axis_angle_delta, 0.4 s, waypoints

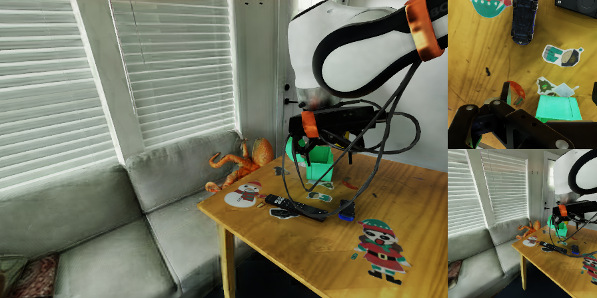R 534 25 111, -9 -26 -96, 91 37 -19, 87. Camera 354 536 374, 68 -62 -38, -70 -71 -9

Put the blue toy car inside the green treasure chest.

position: -4.1 1.7 -3.6; rotation: 0.90 -0.28 -0.34 10.6; gripper: 8.7
